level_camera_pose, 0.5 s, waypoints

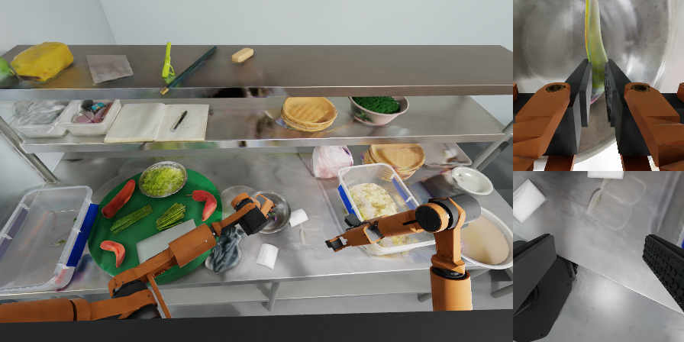R 260 675 337, -19 92 33, 87 0 49, 72. L 73 811 506, 32 85 42, 54 -53 66, 10. Base. Camera 853, 2 75 67, 100 -2 0
R565669334481592533587500549072 L518703376532585542554447566010 B500500500

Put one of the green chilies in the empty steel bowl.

L519707377532585543554447565008
